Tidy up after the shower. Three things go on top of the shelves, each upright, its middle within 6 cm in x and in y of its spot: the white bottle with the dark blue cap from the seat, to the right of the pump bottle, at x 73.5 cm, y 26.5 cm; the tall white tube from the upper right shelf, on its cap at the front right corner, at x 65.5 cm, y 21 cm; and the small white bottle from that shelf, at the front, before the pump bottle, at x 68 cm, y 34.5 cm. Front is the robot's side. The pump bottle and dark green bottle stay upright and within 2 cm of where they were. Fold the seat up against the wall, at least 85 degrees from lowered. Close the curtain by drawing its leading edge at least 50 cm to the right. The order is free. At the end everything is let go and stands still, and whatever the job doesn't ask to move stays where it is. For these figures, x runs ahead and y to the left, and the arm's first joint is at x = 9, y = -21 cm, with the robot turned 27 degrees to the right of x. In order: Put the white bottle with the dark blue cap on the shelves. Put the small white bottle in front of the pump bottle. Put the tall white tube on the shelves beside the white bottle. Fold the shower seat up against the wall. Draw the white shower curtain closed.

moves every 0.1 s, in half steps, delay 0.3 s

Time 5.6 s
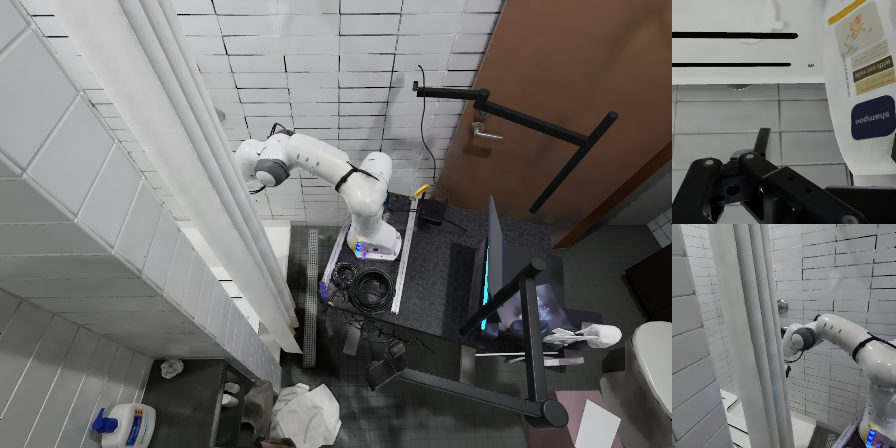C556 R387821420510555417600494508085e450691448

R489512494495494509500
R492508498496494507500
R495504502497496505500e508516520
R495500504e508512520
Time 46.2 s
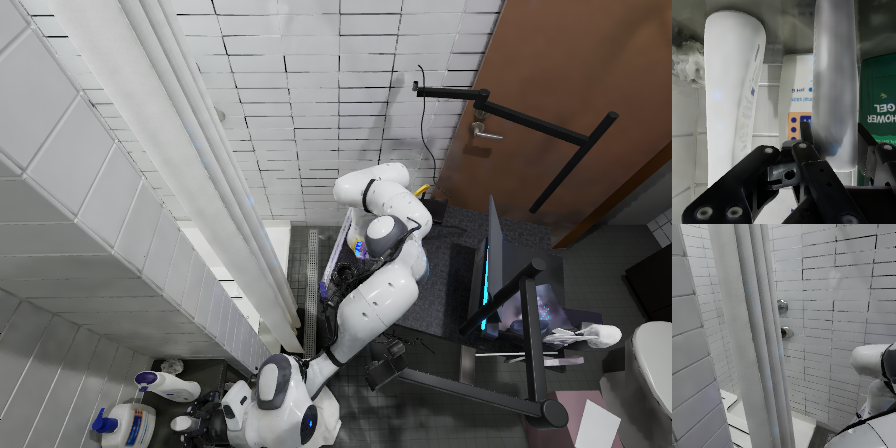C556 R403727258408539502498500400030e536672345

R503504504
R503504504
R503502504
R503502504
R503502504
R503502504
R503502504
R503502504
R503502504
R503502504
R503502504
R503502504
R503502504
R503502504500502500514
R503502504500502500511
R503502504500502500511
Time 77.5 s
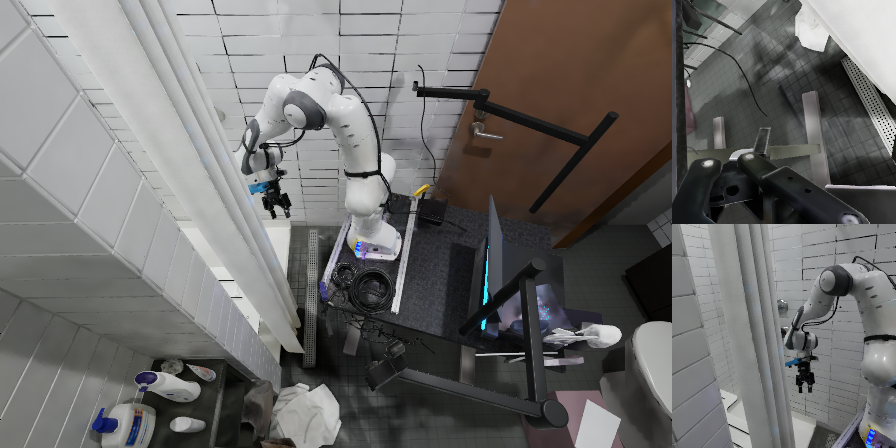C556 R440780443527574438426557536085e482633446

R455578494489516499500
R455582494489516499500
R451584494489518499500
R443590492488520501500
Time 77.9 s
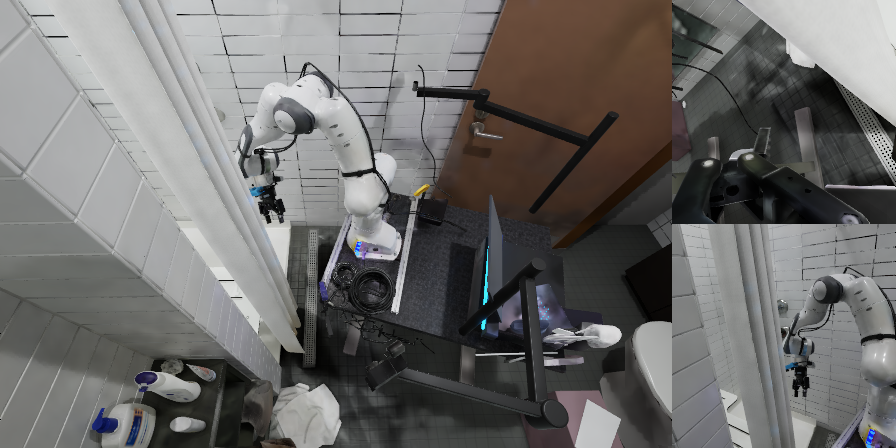C556 R432790443522571433428558539085e474642451

R455578494491518500500
R456582493489518499500
R452586493489518499500
R446592491488520501500
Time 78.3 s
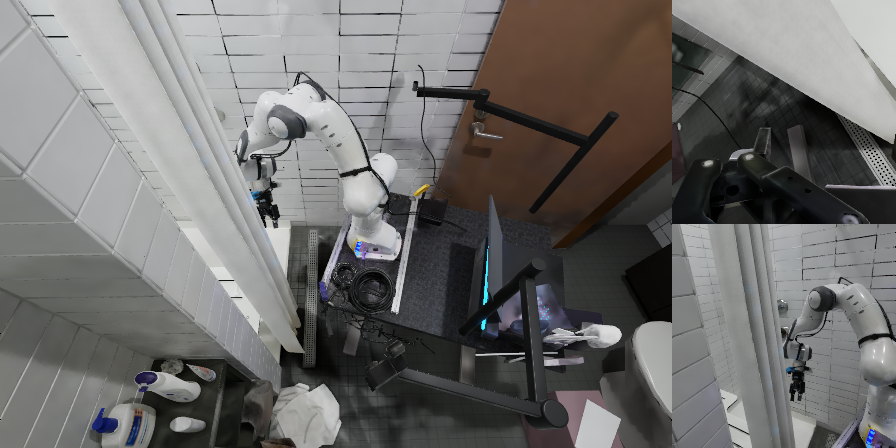C556 R425799442516568429431559541085e468651456

R456580493491518500500
R456584490491518500500
R454588489489520499500
R445592489488522501500
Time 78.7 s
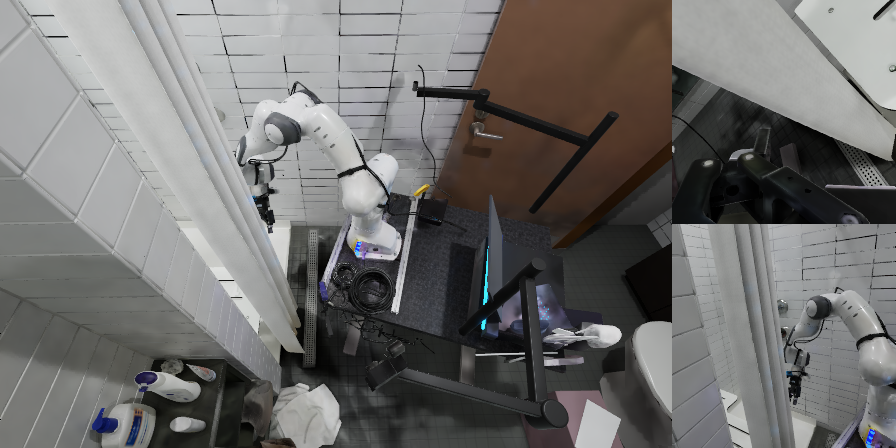C556 R417808442509565425433560544085e464662460

R457580491491518500500
R457586491491520500500
R454590489491520500500
R446596487489524499500
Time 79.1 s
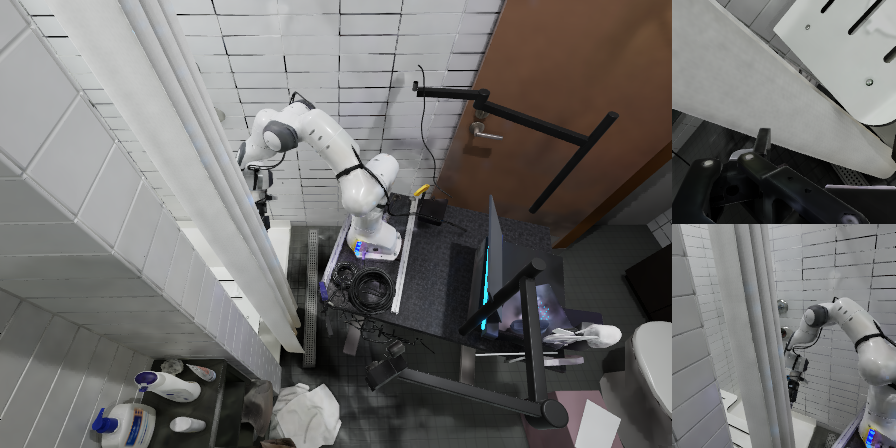C556 R410818441503562421435561546085e462673464

R456582488491520500500
R457588486491522500500
R455590487489524499500
R447596485489526499500e497618501
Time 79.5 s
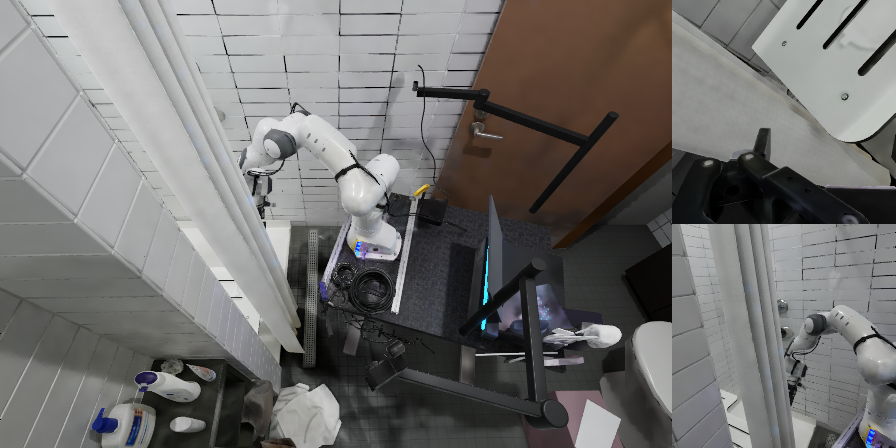C556 R403827440495558419438561548085e460684466

R459584487492520498500e499600497
R462590482492520498500
R460592477490520497500
R460590477490520497500
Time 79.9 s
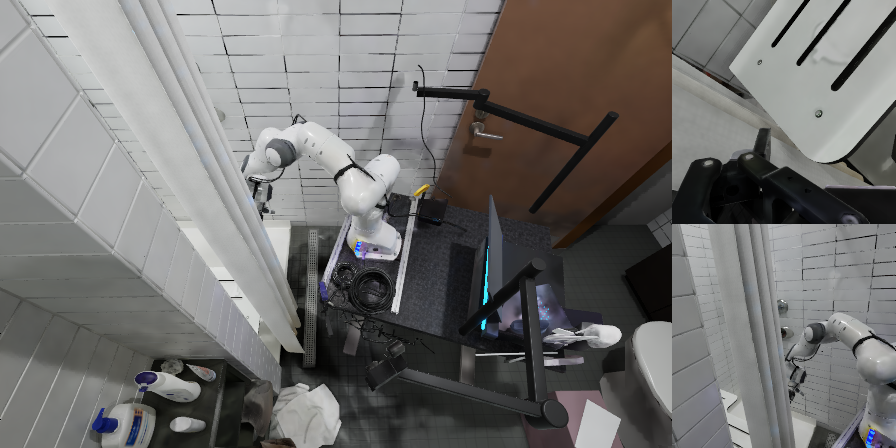C556 R395837439486555418441562551085e460697467

R469590472493518496500
R479584471495514493500
R486574470495512493500
R491560475498510492500
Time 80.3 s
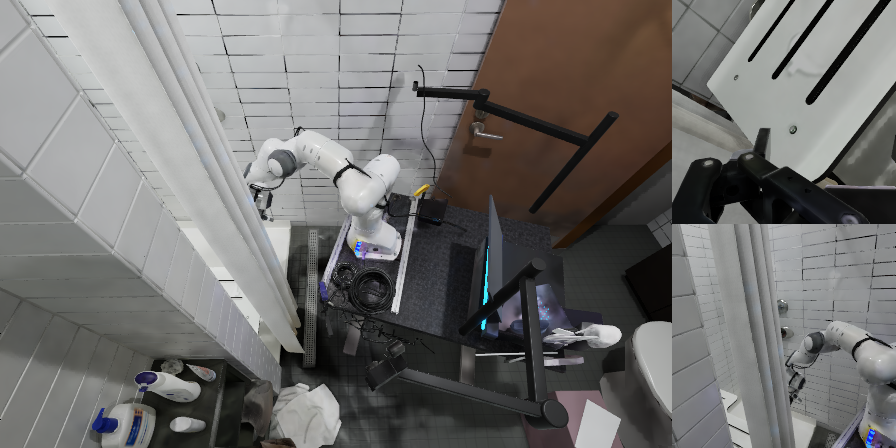C556 R390846437479552417442562553085e460708466

R495554475498508490500
R499548477498508490500
R502544476498506490500
R504544475500506491500e494534472
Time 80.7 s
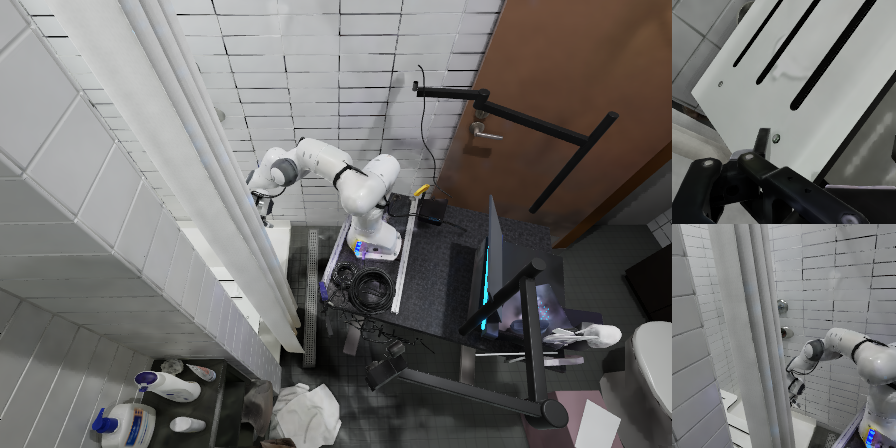C556 R387852435476550417443562553085e461717464

R506542476501506489500e495532470
R510538478501504489500
R513538480501502489500
R516538483501502489500
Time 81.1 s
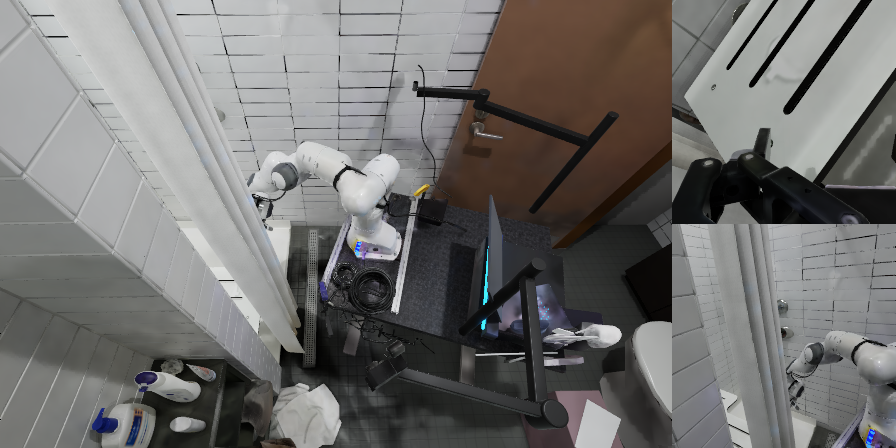C556 R386855433475549417444563554085e461720463

R516536486501504489500
R517532489499504488500
R519530490499504488500
R518528492501504489500
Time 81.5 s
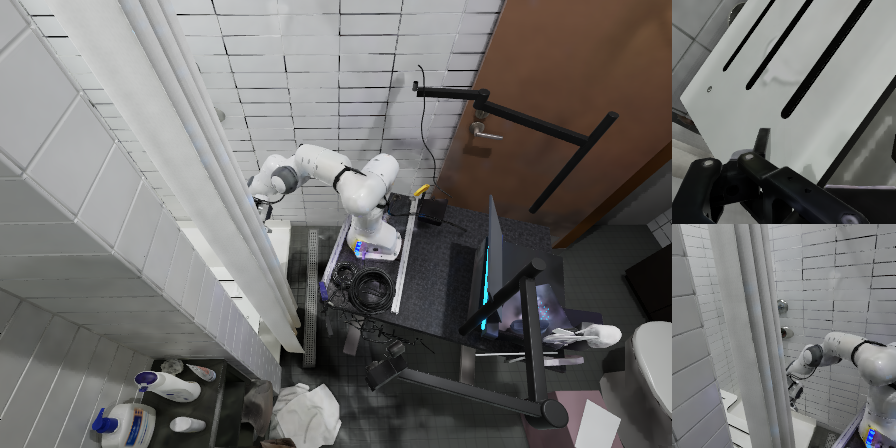C556 R385856431475550417443562554085e461722461

R518526492499502488500
R518526492499502488500
R516524491500502491500
R511516492501502494500
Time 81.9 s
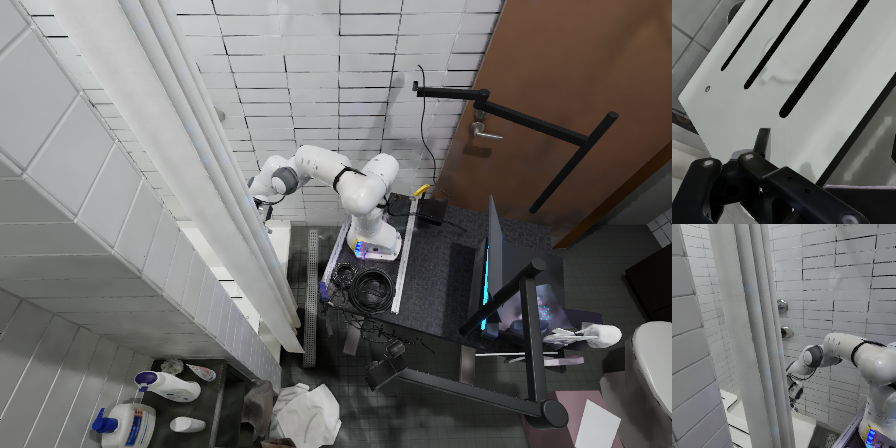C556 R385857431475550417444563554085e461723461

R505508496
hold
R498498504
R498498504
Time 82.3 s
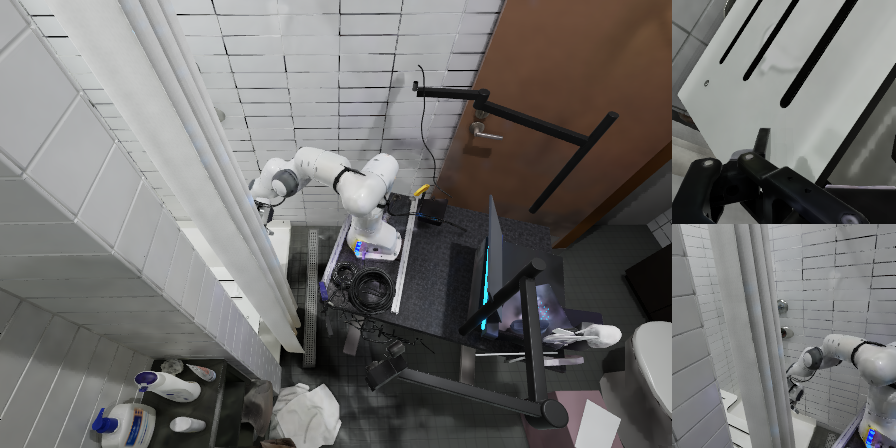C556 R388860429477551417447565555085e461724460

hold
hold
hold
hold
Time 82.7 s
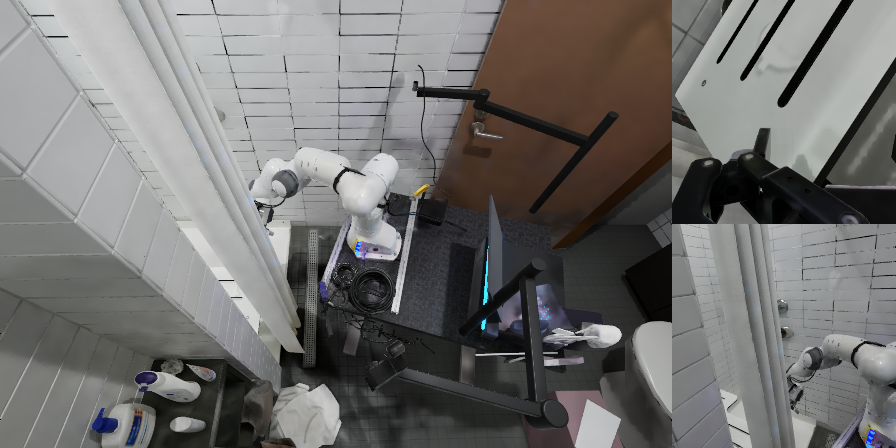C556 R387860430476551417448565555085e461725459

R499500493
R499504486
R496512473
R494516465
R494520460
R492520464
R491518470
R490516476
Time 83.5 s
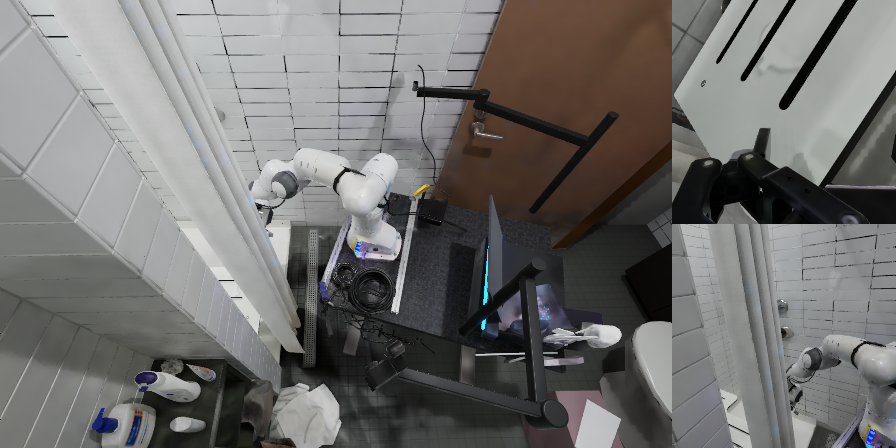C556 R387862426477552417447565555085e460725458

R488514480
R490512485
R488512484
R489512483e501522478
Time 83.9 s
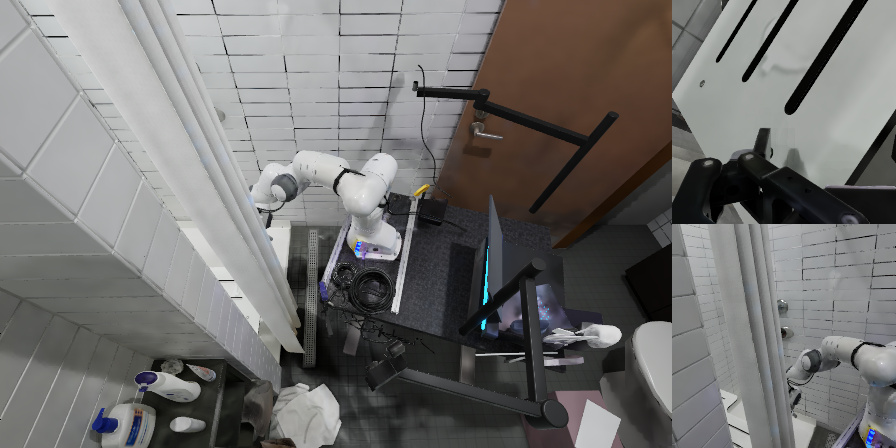C556 R387863422478552417447565555085e460727456

R490512485e500520479
R494510490
R497508494
R499504497
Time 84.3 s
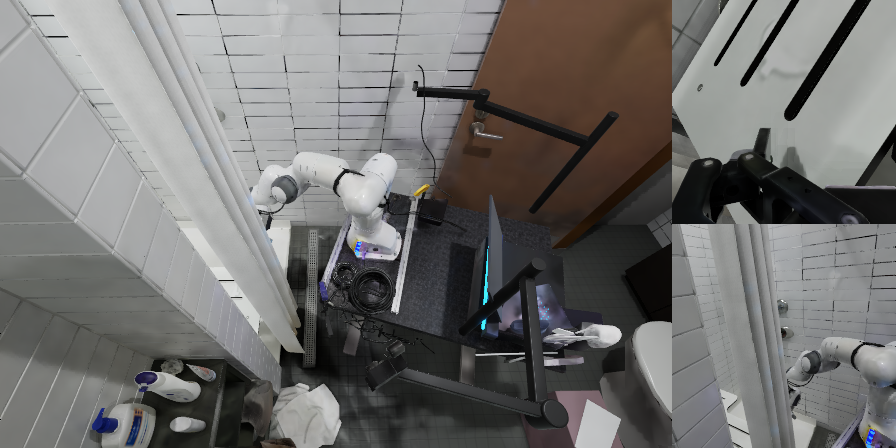C556 R386864421476552418448565556085e460728454

hold
hold
hold
hold
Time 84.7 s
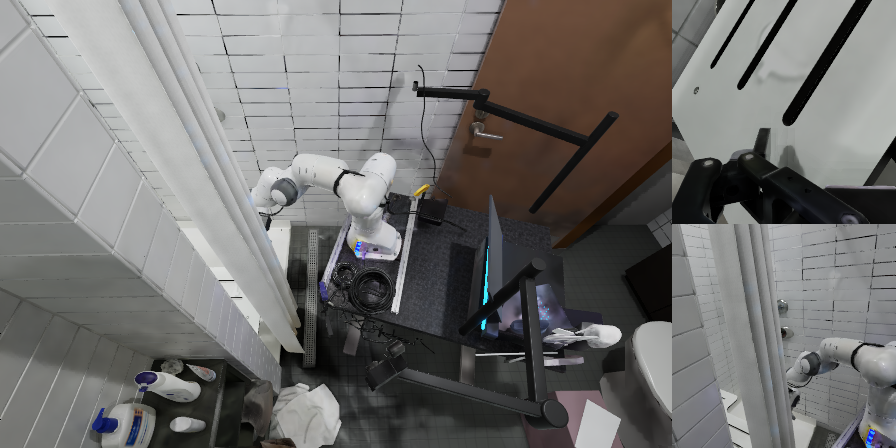C556 R385865420476552418448565556085e459728453

hold
hold
hold
R502500501501492512500
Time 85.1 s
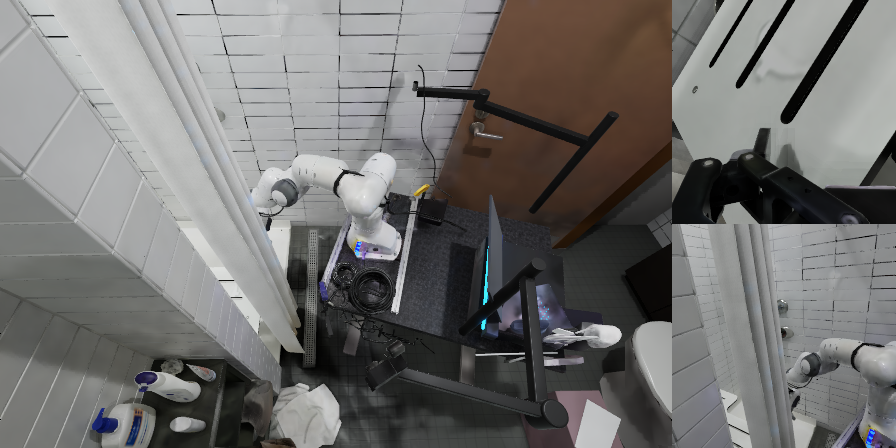C556 R385865420476552418448565556085e459729453

R506502501505486521500
R509504500507482529500
R512504499508480532500
R511502501508482532500
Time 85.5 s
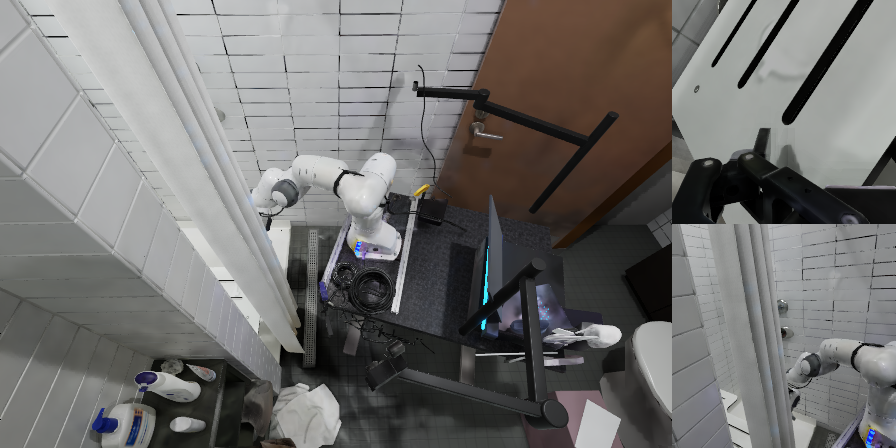C556 R385865420476551417444562554085e460730453

R511498506509482530500
R508492502506486523500
R505488498503490515500
R502478492501492512500
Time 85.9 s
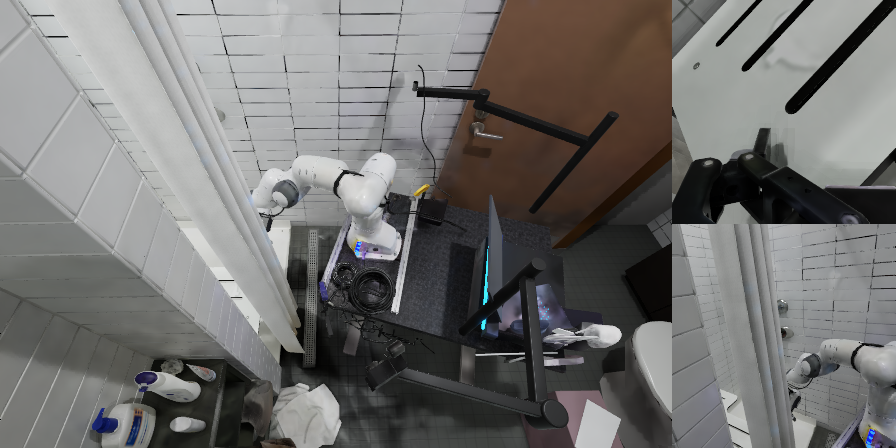C556 R386866420477551417430550551085e460730453

R500470487497492510500
R499464481496492512500e486468504
R496456478494490511500e485464503
R496450473493490512500
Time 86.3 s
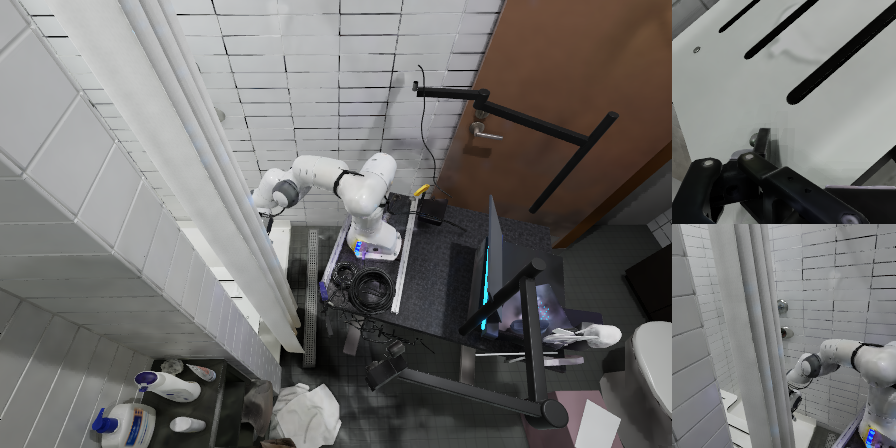C556 R387867420476551417425545549085e460731453

R495446470493488512500
R495446470493488512500
R495446470493488512500
R495446470493488512500
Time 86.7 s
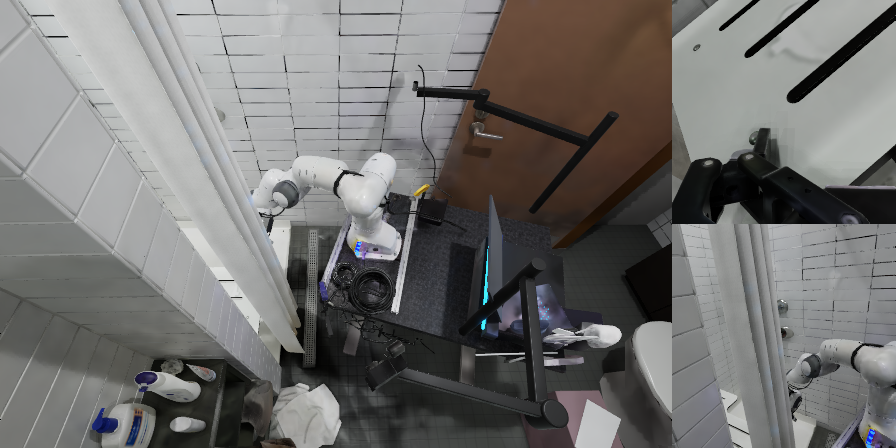C556 R387867420476551417425544549085e460730452

R495446470493488512500
R495446470493488512500
R495446470493488512500
R495446470493488512500
R495446470493488512500
R493442467492488516500
R487438464492486519500
R488434462491486520500
R488430459490484522500
R487426457490484522500
R486422454490482524500
R486420454490482524500
R485416451490480527500
R484414449489480528500
R484410449489480528500
R483408446488478530500e472438501
R484406444488478530500e472436501
R483404443488478530500
R484400441488476532500
R482398440487476534500
R483396439487474534500
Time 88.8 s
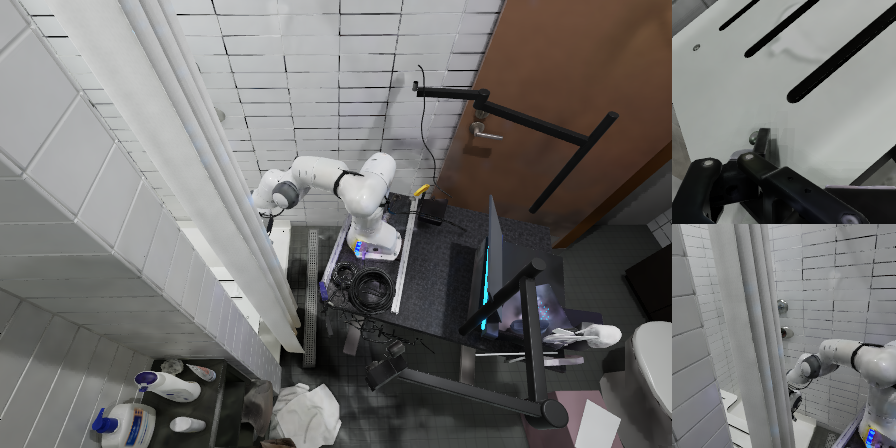C556 R387867420476551417425544549085e460730452

R481392438486476535500
R479388437485476537500
R479386437485476537500
R479382437487476538500
R479380437486476540500
R482376436487476541500
R482374436487476541500e466404509
R482372436489476542500e466398509
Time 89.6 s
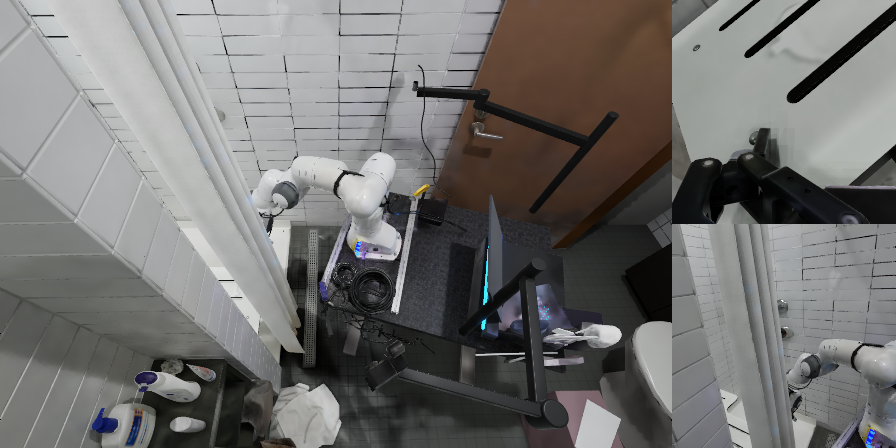C556 R387866420475551417425543549085e459729452

R484368437491476543500
R484374437490474540500
R484372437492474541500
R484370437492474541500
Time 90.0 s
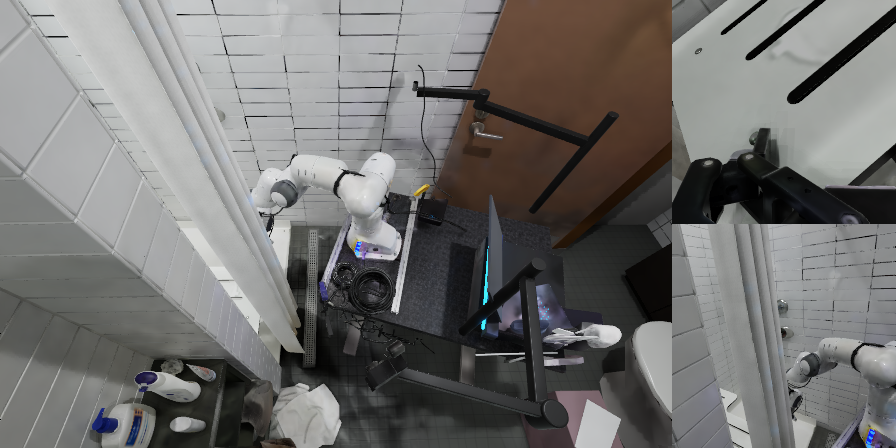C556 R387864420474550418424542550085e458727452

R485372438492474541500
R485368438494474542500
R485372438492474541500
R485368438494474542500
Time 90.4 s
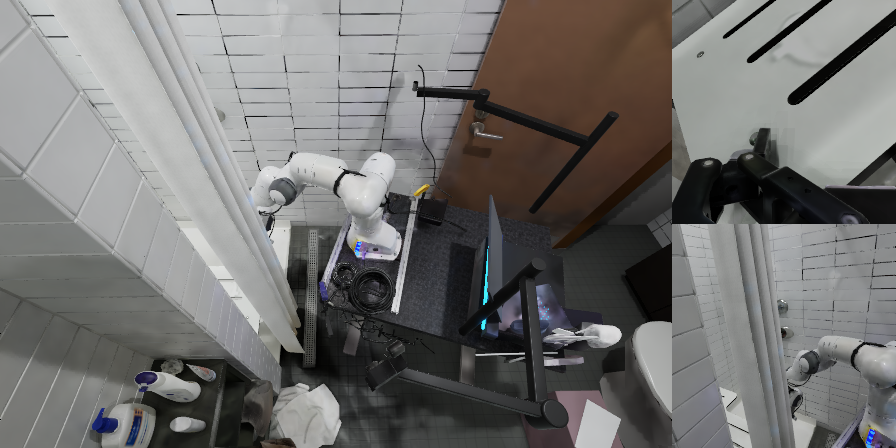C556 R387863420473550418424540550085e457724452

R485372438494474542500
R488368437495474543500
R487372439494474542500
R488366437495474543500
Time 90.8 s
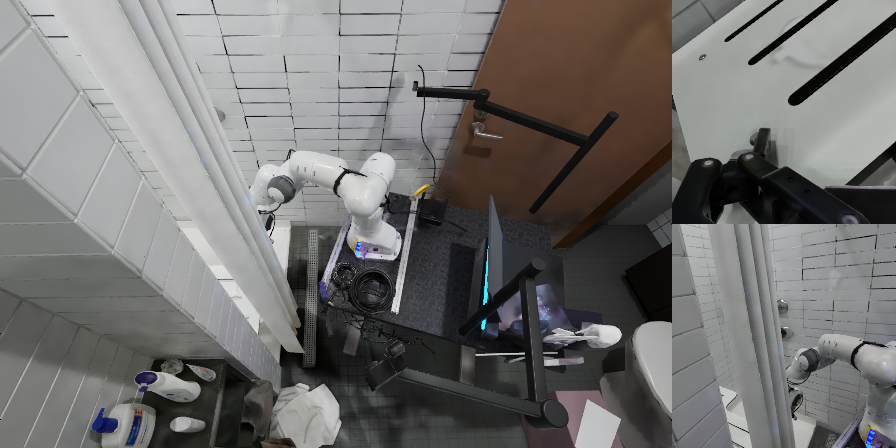C556 R387861420472551418423539551085e456721453

R487370439495474543500
R489366440497474544500
R489370440495474543500
R490366438497472544500
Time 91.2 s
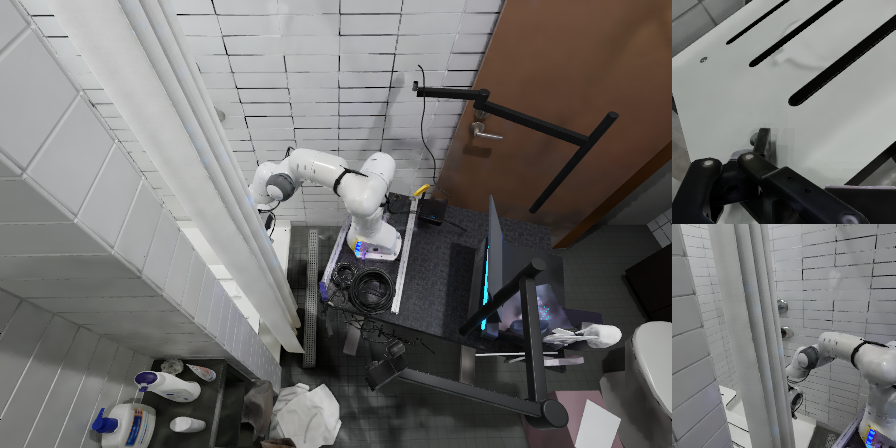C556 R386859420471551419423537551085e455718453

R490370438497472544500
R490364438497472544500
R492368439497472544500
R492372439495472543500
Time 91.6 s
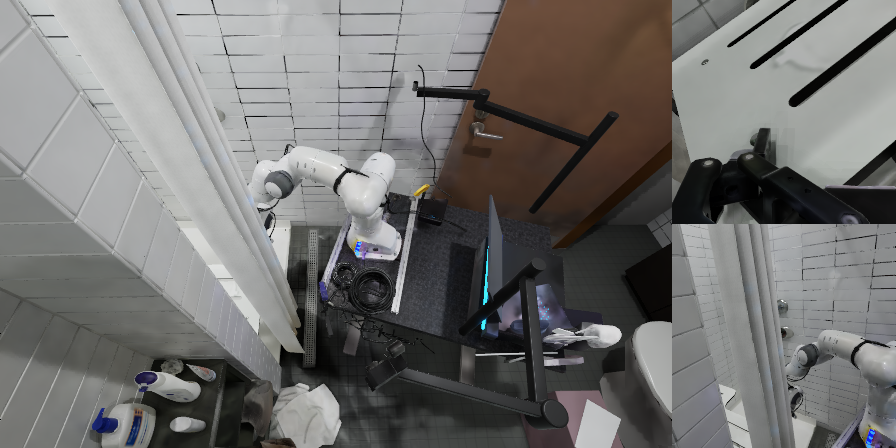C556 R386857419470552420422536552085e455715453

R493370437497472544500e486396504
R492372439497472544500e488400505
R493368437500470543500
R494366435504470543500
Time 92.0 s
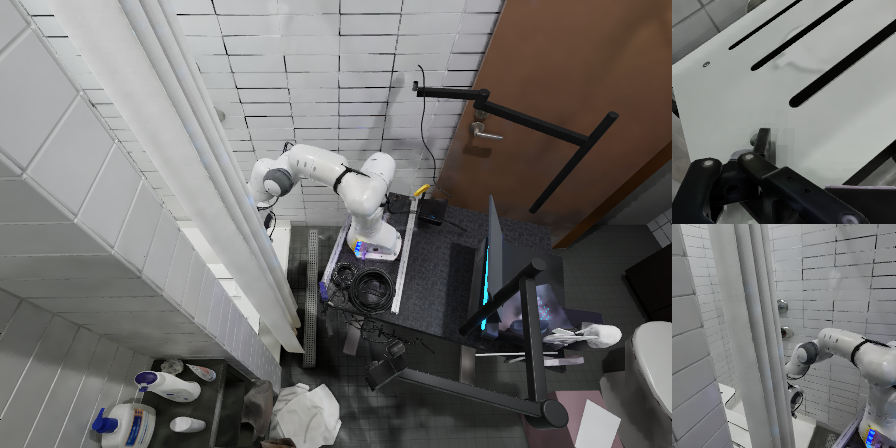C556 R386855419469552420422534552085e454713453

R494370435503470542500
R495366434505470541500
R494372435503470542500
R495368434505468541500
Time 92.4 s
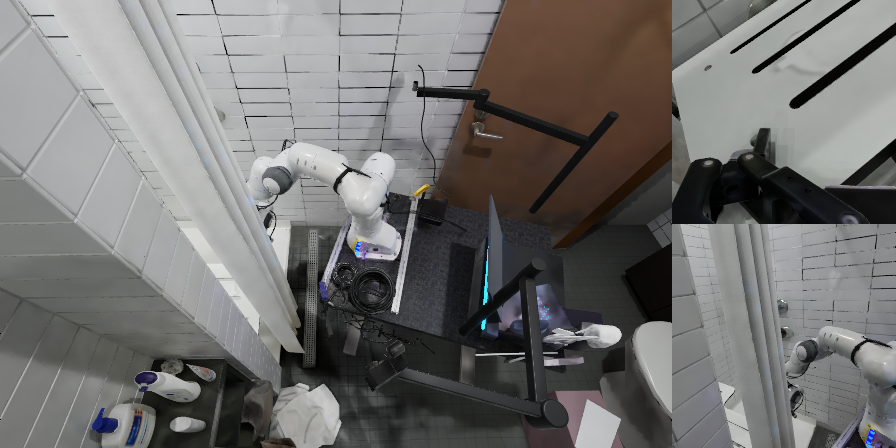C556 R386853418468553421421532553085e453710453

R495374434503468540500
R495370432505468541500
R495372432505468541500
R496368430507466542500
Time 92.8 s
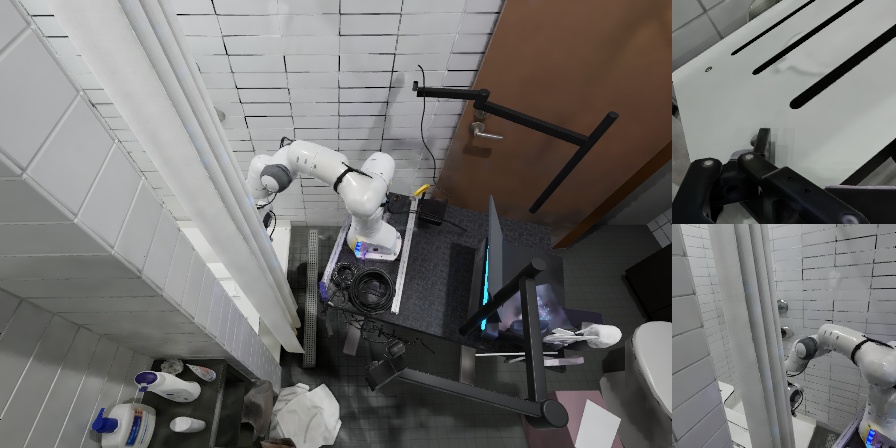C556 R386851418468554422421530554085e452706452

R495372432505466541500
R497370428507466542500
R498374431505466541500
R497370428507466542500
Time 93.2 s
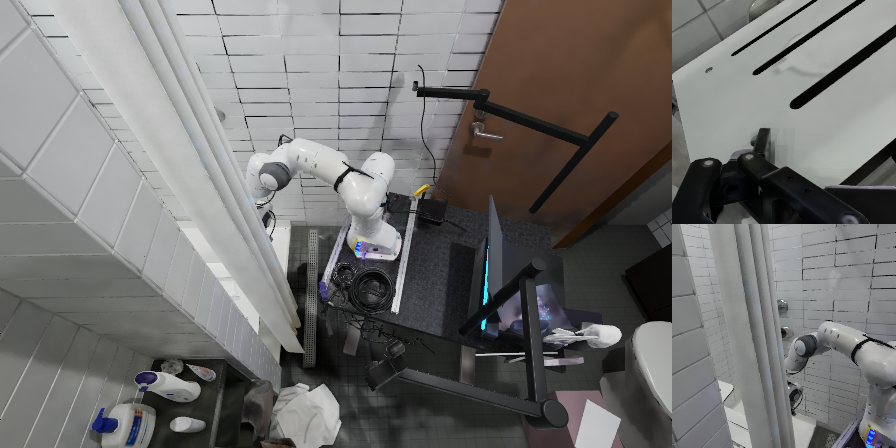C556 R386849417468556424421528555085e452703452

R498374431505466541500
R498372427508464540500
R499376429506464540500
R498372427508464540500
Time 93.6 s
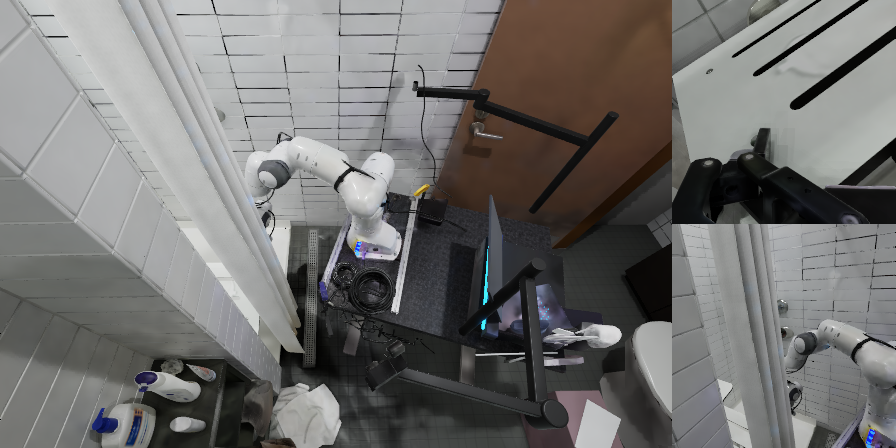C556 R386847416467558425421527555085e451700451

R499376429508464540500
R498372427510464541500
R497376428508464540500
R498374427510464541500
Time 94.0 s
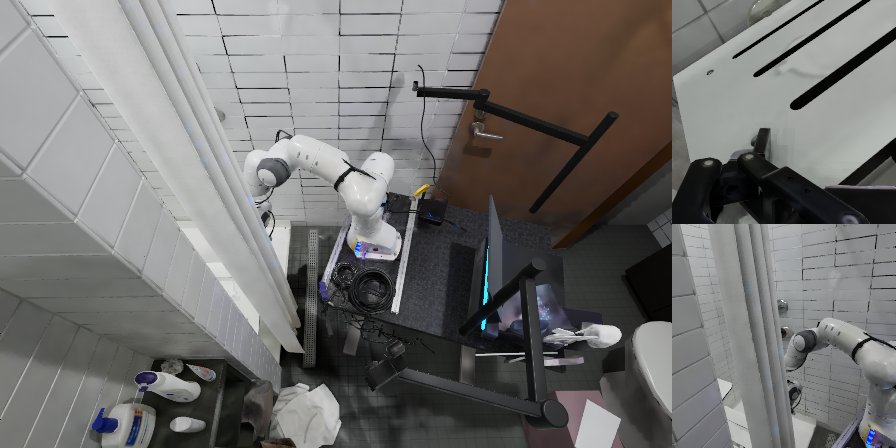C556 R386845416467559427421525556085e451697451

R499378429508464540500
R498374427510462541500
R499372425512462541500
R499376425511462540500
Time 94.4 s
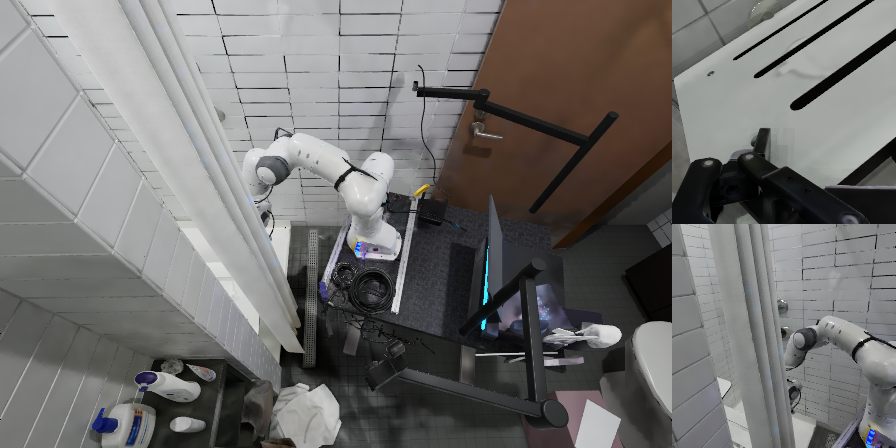C556 R386843415466561428421523556085e451694450

R500374423511462542500
R499378425510460541500
R500376423510460541500
R501374421512460541500
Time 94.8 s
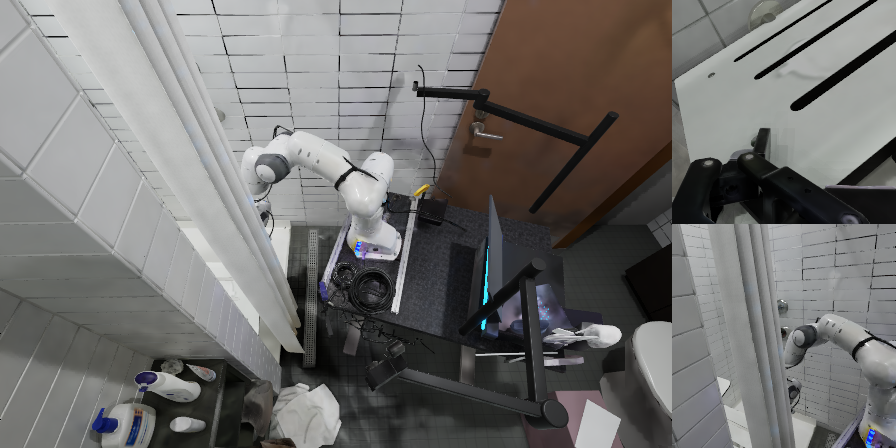C556 R386840414466562430420521557085e451691449

R500378423511460540500
R501376421512458541500
R500380423511458540500
R501378421512458541500
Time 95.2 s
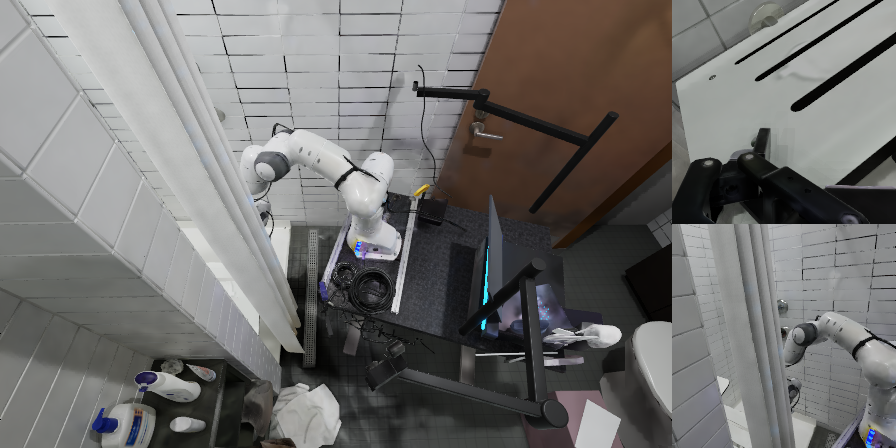C556 R386838413465563431420518557085e451688448

R500380423511458540500
R499378420512458541500
R500382423511458540500
R499378420512458541500
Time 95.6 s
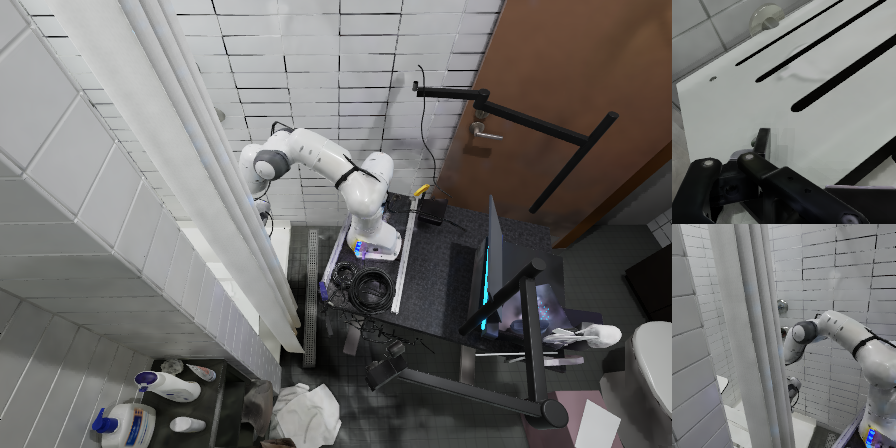C556 R386836412465565432420517557085e451685447

R500376419514456542500
R499380420514458542500
R500378419514456542500
R500378419517456541500
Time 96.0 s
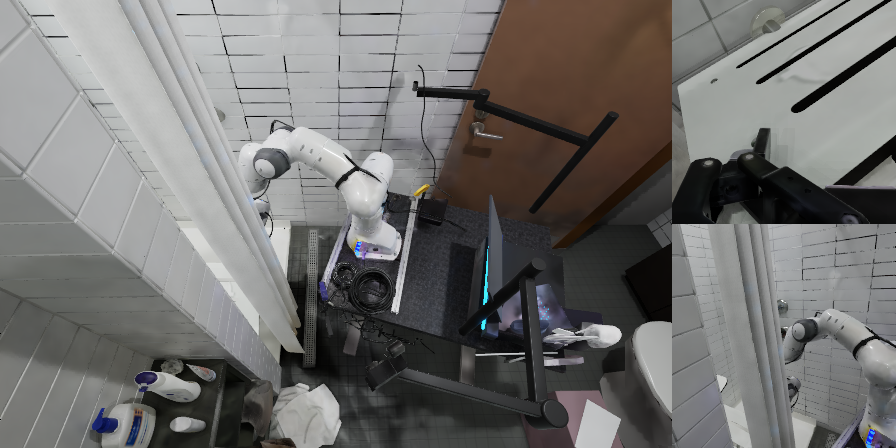C556 R386834410464565433420515558085e451683447

R499382420515456540500
R499382420515456540500
R499380418517456541500
R499384420515456540500
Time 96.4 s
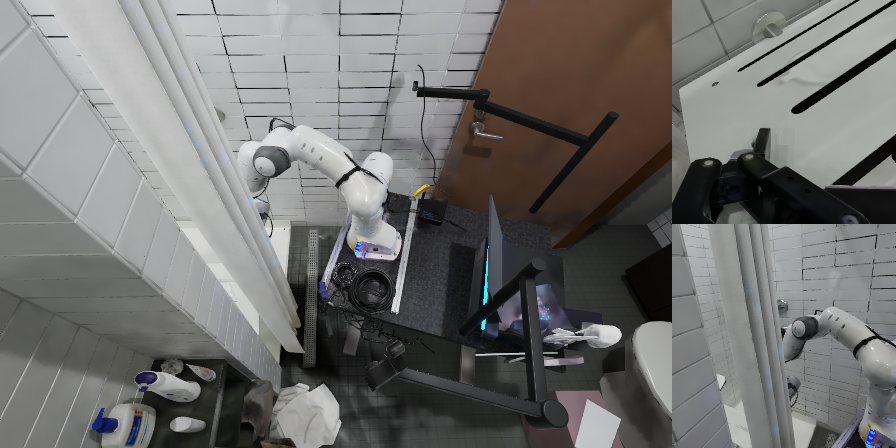C556 R386832409463567435419512558085e451680445

R500382419517454541500
R499384420518454539500
R498384419518454539500
R498386422518454539500
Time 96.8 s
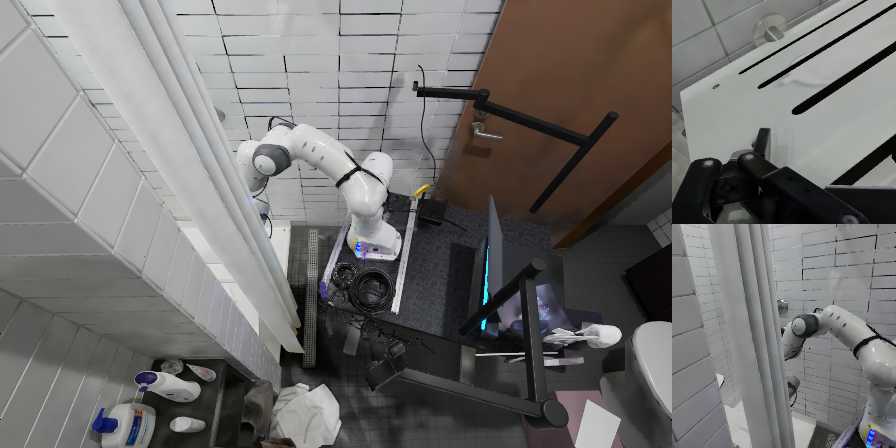C556 R386829407463568437419509558085e451677444

R497388424516454538500
R497390426516454538500
R497394428514454537500
R495402436513456536500
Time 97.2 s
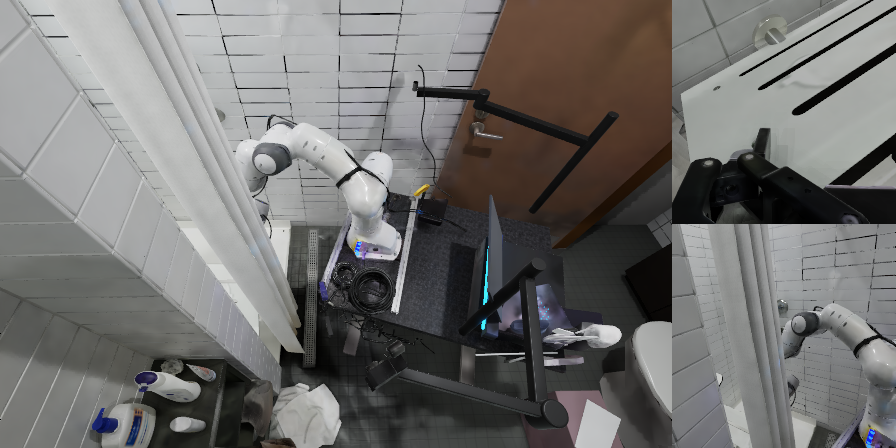C556 R386828405462569438419507558085e451675443

R493408442513458534500
R492414446513458534500
R491416450513458534500
R490422454512460533500
